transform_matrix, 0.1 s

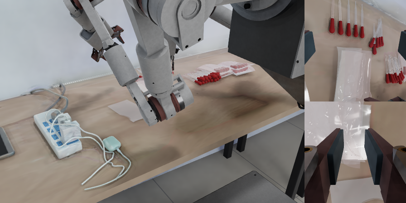R 445 62 90, 8 0 -100, -100 2 -8, 22. L 574 187 179, 47 -57 -67, 1 -75 66, 77. Camera -372 612 569, 74 -45 -50, -53 -85 -1
right matrix: -0.020 -0.996 0.082 0.445 -1.000 0.020 -0.003 0.062 0.001 -0.082 -0.997 0.090; gripper: 0.022
left matrix: 0.882 0.013 0.471 0.574 0.318 -0.754 -0.575 0.187 0.347 0.657 -0.669 0.179; gripper: 0.077

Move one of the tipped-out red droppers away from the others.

right matrix: -0.020 -0.996 0.085 0.446 -1.000 0.020 -0.002 0.063 0.000 -0.085 -0.996 0.103; gripper: 0.023
left matrix: 0.882 0.014 0.470 0.574 0.318 -0.754 -0.575 0.187 0.347 0.657 -0.670 0.179; gripper: 0.078
